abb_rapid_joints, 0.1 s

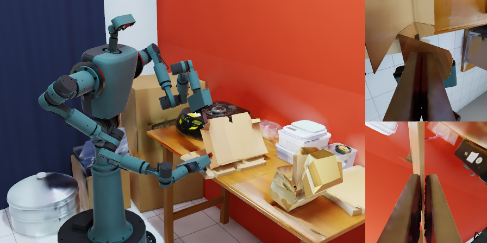R joints 141 -120 123 53 57 -71 -131, 510 -30 77, 41 91 11, -77 40 -49, 2. L joints -137 -117 142 -97 -3 110 -109, 475 21 214, 38 -31 -87, 65 -58 49, 0. Camera 962 -1614 843, -32 88 -34, 94 34 0
T_ROB_R: MoveAbsJ [141.0,-120.2,122.7,53.0,56.8,-71.2,-130.5], vmax, fine, tool0;
T_ROB_R: g_MoveTo 1.6;
T_ROB_L: MoveAbsJ [-136.7,-117.0,141.8,-96.9,-3.3,110.2,-109.3], vmax, fine, tool0;
T_ROB_L: g_MoveTo 0.0;

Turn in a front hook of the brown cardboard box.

T_ROB_R: g_MoveTo 0.0;
T_ROB_L: MoveAbsJ [-137.4,-117.2,141.3,-93.9,-3.6,107.7,-108.5], vmax, fine, tool0;
